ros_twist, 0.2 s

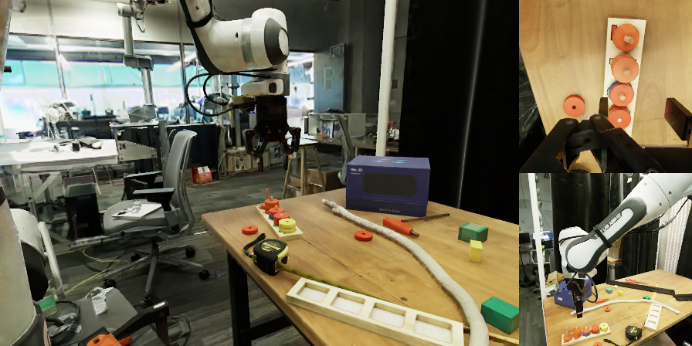R 552 231 131, 0 0 -100, 92 -39 0, 53. Camera 53 -316 276, 63 75 -21, 76 -65 -3

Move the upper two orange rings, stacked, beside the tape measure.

twist: {linear: {x: 0.000, y: 0.001, z: 0.002}, angular: {x: 0.00, y: 0.00, z: 0.00}}
gripper: {position: 0.053}
